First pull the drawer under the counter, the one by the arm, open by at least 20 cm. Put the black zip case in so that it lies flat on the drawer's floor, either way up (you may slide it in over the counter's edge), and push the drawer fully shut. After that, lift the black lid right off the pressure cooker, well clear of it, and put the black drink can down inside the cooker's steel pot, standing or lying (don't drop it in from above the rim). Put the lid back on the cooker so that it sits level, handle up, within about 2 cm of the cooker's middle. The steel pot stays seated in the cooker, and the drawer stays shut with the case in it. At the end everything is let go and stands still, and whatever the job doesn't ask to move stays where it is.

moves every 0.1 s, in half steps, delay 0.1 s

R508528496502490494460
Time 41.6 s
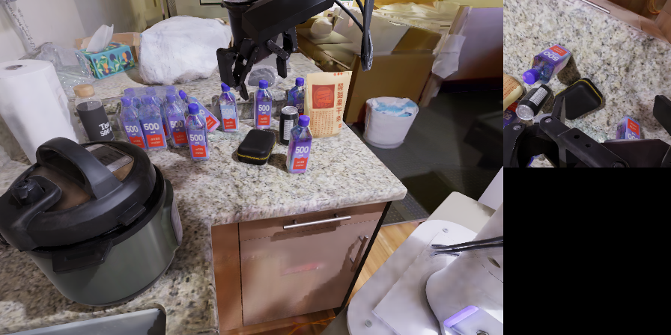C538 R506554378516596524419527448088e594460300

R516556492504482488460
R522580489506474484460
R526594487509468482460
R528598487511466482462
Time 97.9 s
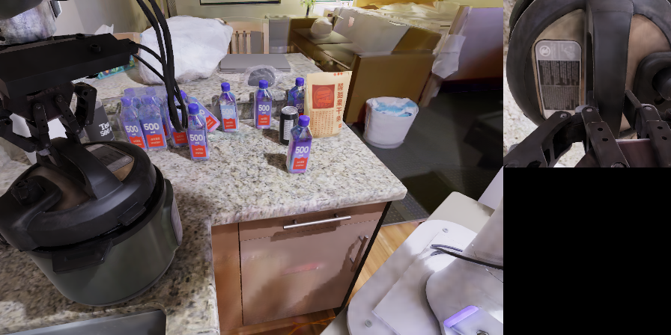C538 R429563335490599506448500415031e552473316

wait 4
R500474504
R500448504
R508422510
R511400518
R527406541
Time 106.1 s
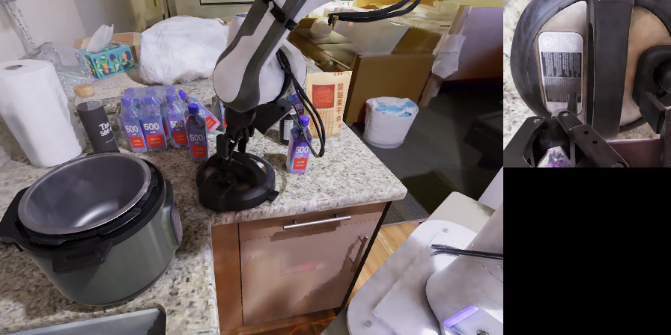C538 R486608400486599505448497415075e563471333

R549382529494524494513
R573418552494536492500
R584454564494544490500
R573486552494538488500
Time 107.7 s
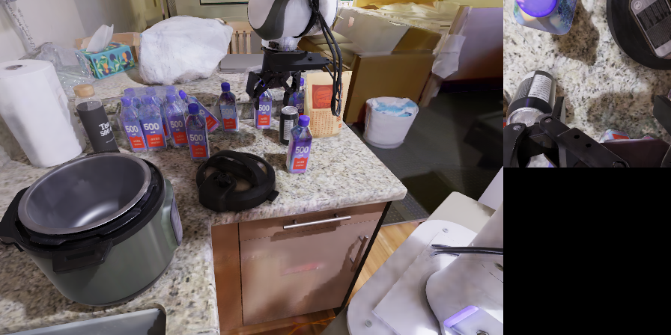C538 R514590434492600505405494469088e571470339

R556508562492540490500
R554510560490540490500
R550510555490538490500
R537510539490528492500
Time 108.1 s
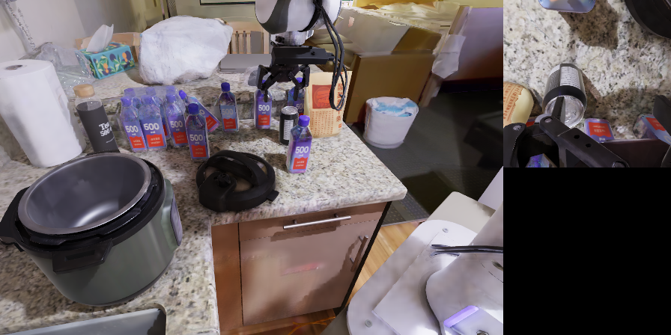C538 R521589443495600505401496486088e570472343

R529510531492526494500
R525510525492524494500
R525510523492522494500
R525508519492520494500
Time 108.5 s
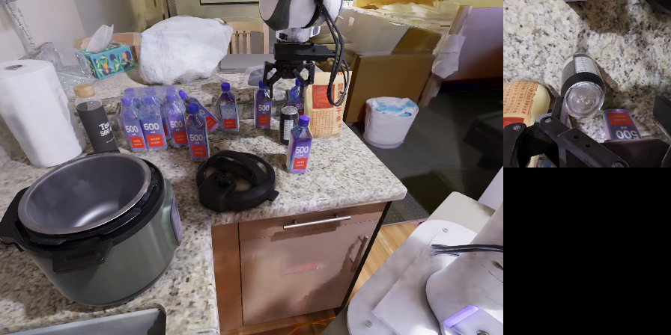C538 R525589449497600504400497496088e569474346

R524508517492518494500
R522508513492518494500
R520508513492516496500
R520510511492516496500
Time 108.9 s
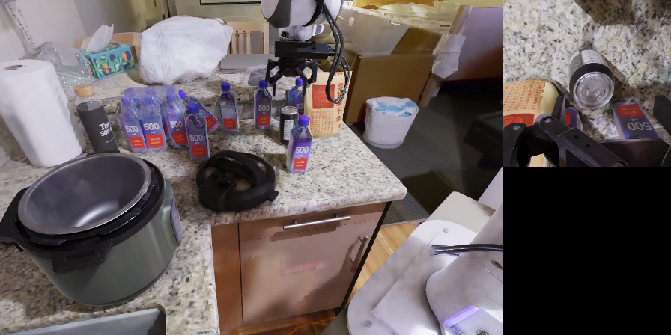C538 R527589452497600504400497502088e569475347

R520510511492514496500
R516510504492512494500
R512510500492510494500
R510508496494508494500
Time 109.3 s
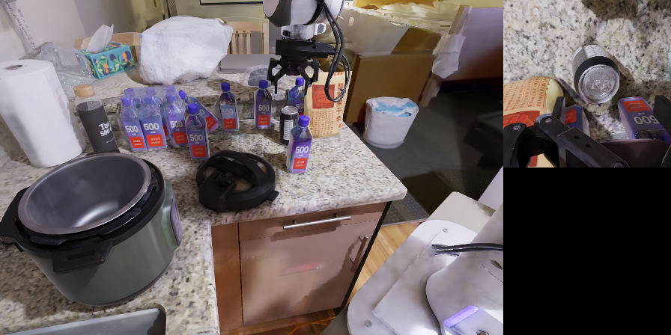C538 R528589454497600503400497506088e568476349

R508508494494506496500
R510508492494506496500
R510508492494506496500
R508508494494504496500
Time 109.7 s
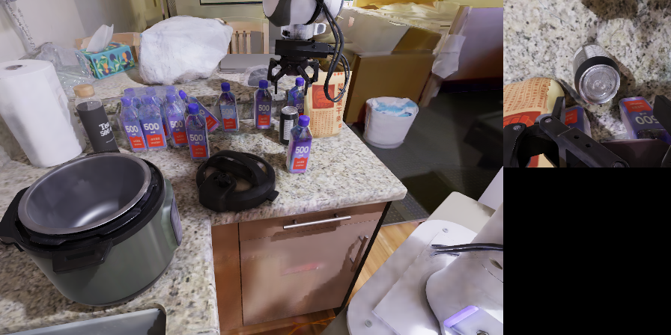C538 R529590453498600502400498508088e568476349

R504506498
hold
hold
hold
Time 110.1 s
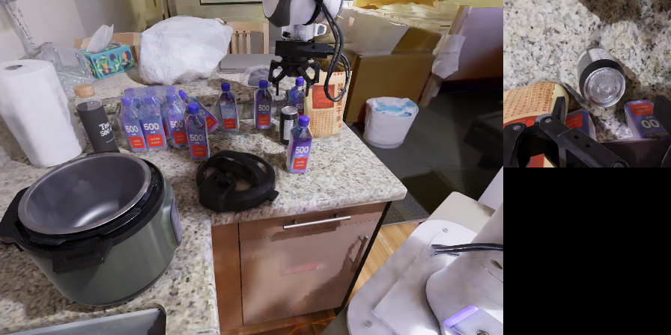C538 R529590453499600500400499509088e568477350

hold
hold
hold
hold
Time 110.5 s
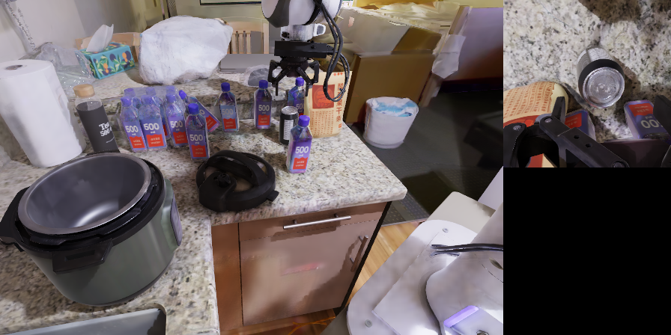C538 R529590453500600500400500509088e567477350

hold
R502528504
R502552508
R502564510
R500570514
R500566516
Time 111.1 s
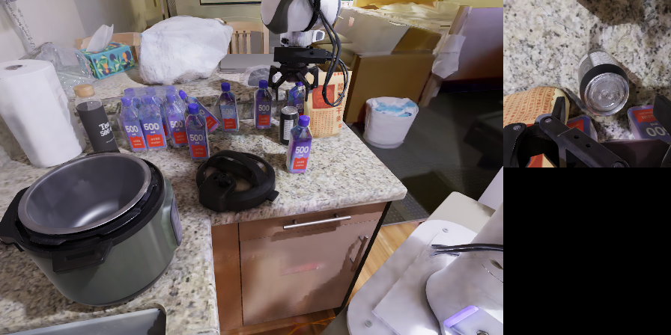C538 R530597453501600499400501510088e565479352

R498556514
R496538514504498504500
R494528512504496504500
R492524510504496504500
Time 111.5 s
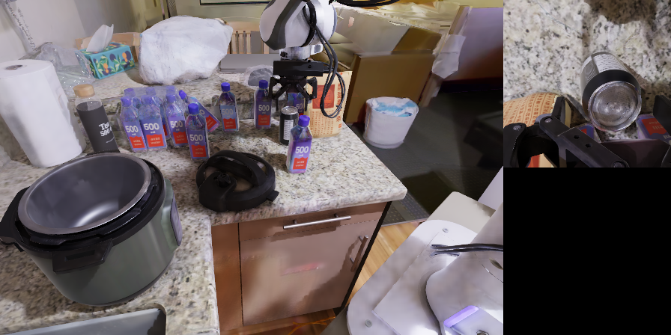C538 R530604454502600499401502511088e563482354

R492522510504496506500
R492524510504496506500
R494526508504496506500
R496528508502496506500
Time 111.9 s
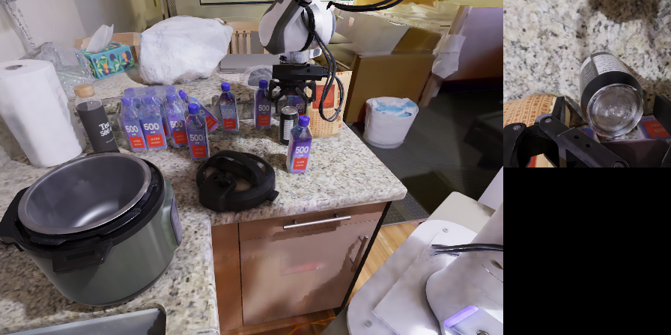C538 R530606454502600499401502511088e562483355

R496526506502496506500
R496518506502496504500
R494512508504496504500
R494506508504496506500
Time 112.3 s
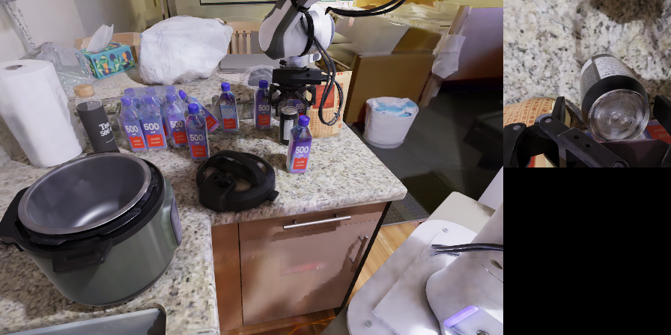C538 R530609454502600499401502511088e562484356

R494504508504496506500
R494504508504496506500
R494506506502496506500
R496506504502496504500
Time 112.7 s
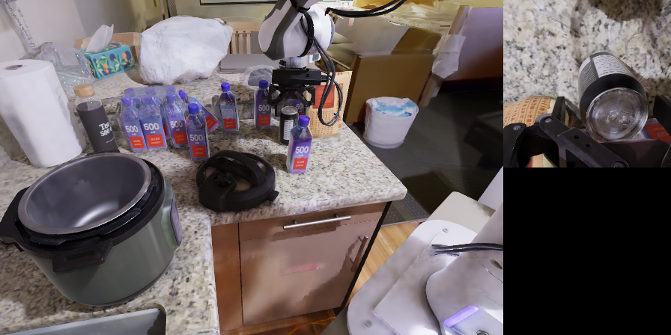C538 R529609455501600500401501510088e562485356

R500504502
hold
hold
R500502496
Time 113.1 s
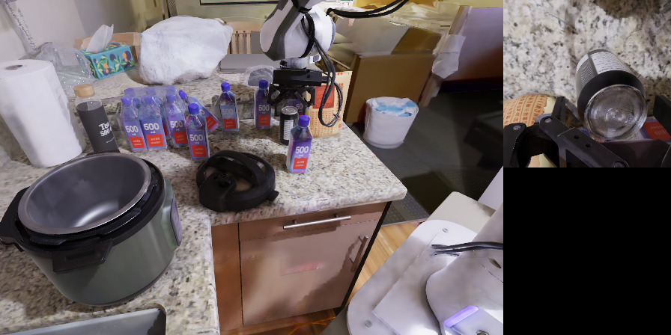C538 R529609455500600501400500509088e563485357

R500500496
R500500496
hold
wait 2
R500498498500500500460
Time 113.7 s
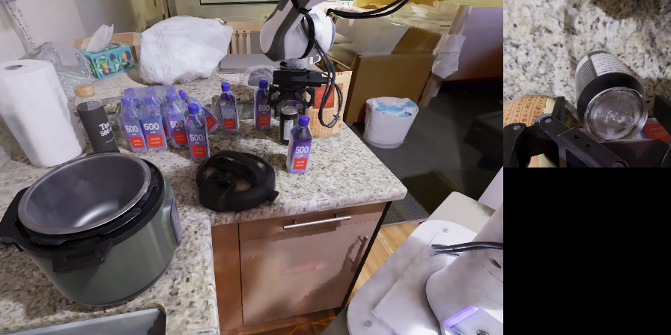C538 R529610455500600500400500509088e563485357

R500498498500500500460
R500498498500500500460
R500498498500500500460
R500498498500500500460
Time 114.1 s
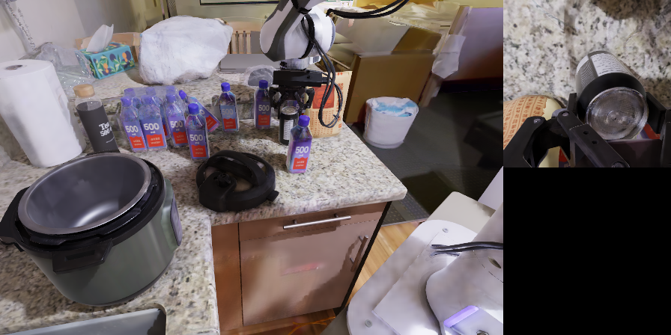C538 R529610455500600500400500509065e563485357

R500498498500500500460
R500498498500500500460
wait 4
R498450494
R494404490
R487360482
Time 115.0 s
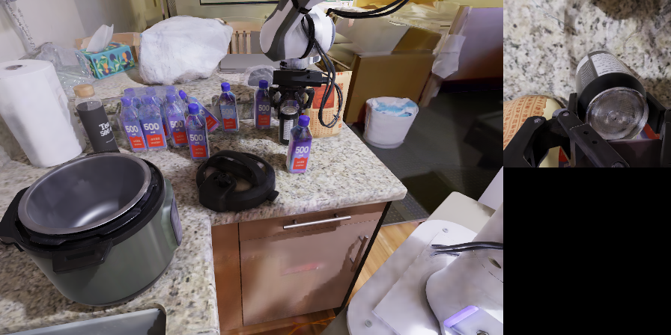C538 R529608455499600501400499509065e564483355

R485328472
R495360476
R485370460500496494490
R476384447500490494490
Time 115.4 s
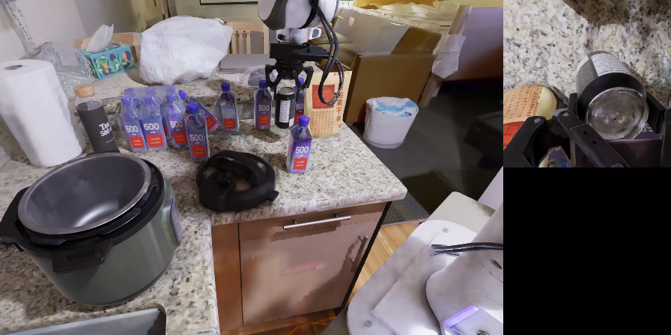C538 R524587451496600501400496507065e568476348

R466406433500482492490
R458420427500478492490
R456432425500474494490
R474450445500480494490
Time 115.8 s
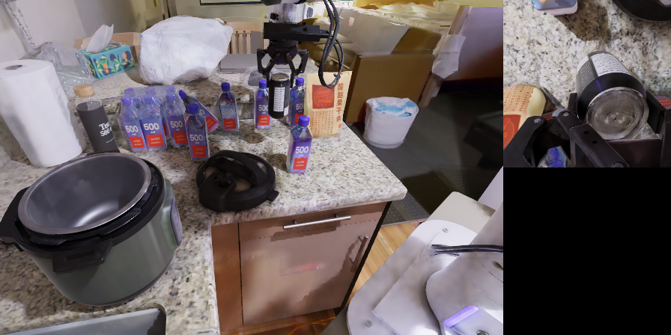C538 R516577441497600500400497496065e571471342

R476458447500478494490
R474462445502476494490
R466462439502474494490
R471464449502478494490
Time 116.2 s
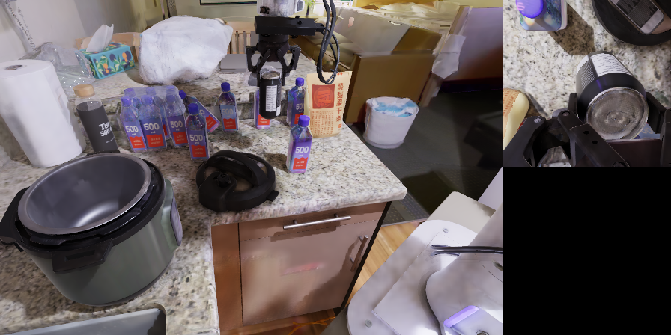C538 R510573433497600500401497485065e572469337

R470460447502478494490
R468458445502476494490
R464456439502474494490
R473462453502478494490
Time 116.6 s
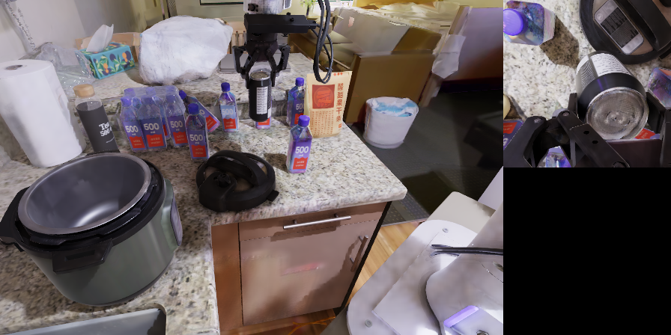C538 R502570423497600499404497473065e573467333

R469462451502478494490
R469460449504476494490
R462458443504474494490
R471462455504478494490
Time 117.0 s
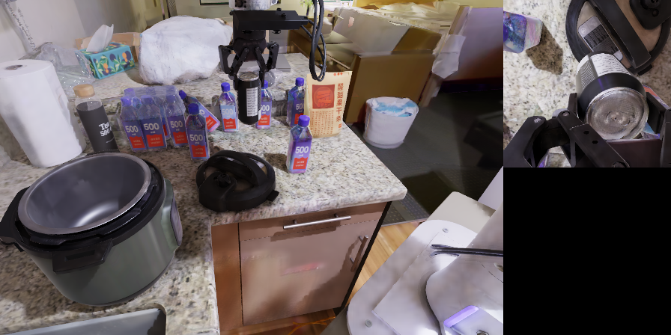C538 R495567414497600499408497462065e574466330

R469460453504478496490
R467460453504476496490
R464458447504474494490
R473462459504480494490
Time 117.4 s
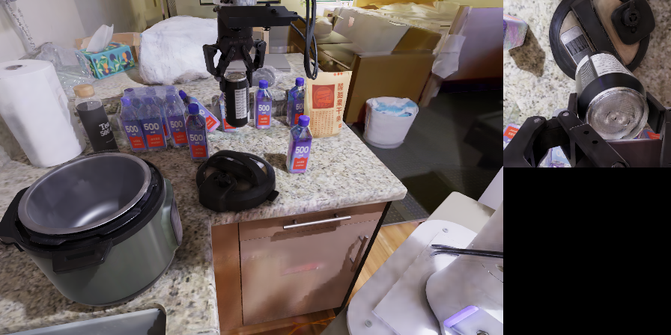C538 R488565405497600499413497451065e574465327

R467460455504478494490
R463458455504476494490
R457456449504474494490
R467460465504480496490
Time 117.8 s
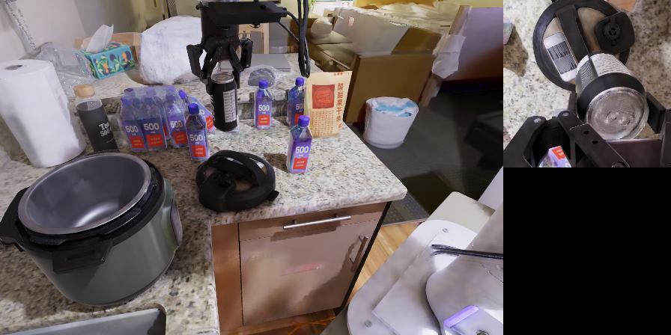C538 R481562395498600498419497441065e574464325

R461458463504480496490
R459456463504478496490
R451452457504474494490
R459456467504478494490
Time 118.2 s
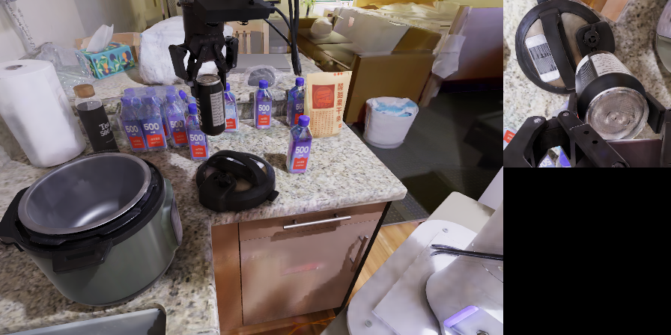C538 R475559386497600498426497433065e574464323

R455456465504478494490
R451456465506478496490
R445456458506474496490
R455462473506480496490
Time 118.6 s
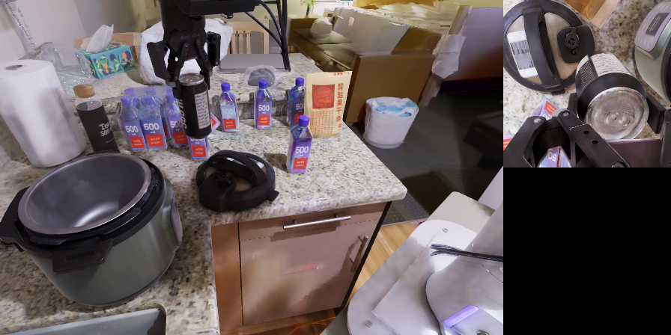C538 R468556377497600498435497424065e573464321

R451464469504480494490
R447468468504480494490
R437468462504476494490
R445474474506482494490
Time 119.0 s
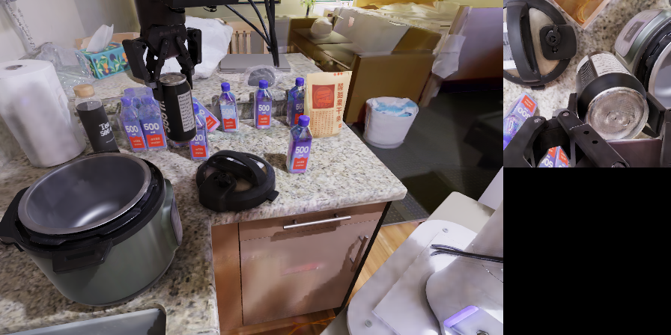C538 R462553368497600498443497418065e571465320

R441478470506488494490
R439480468504496494490
R431480460504500496490
R441480474504504496490
